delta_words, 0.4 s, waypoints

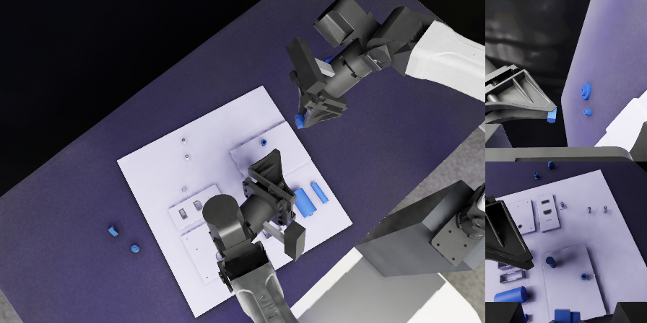R 124 722 313, -62 72 -31, -30 14 94, 22. L 60 739 232, 65 17 74, 9 95 -30, 40. Camera 880, 0 95 30, 100 0 0

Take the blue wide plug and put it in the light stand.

R right 0 close 22 L right 9 up 18 away 28 tipaway 9 cw 2 tipleft 5 close 1
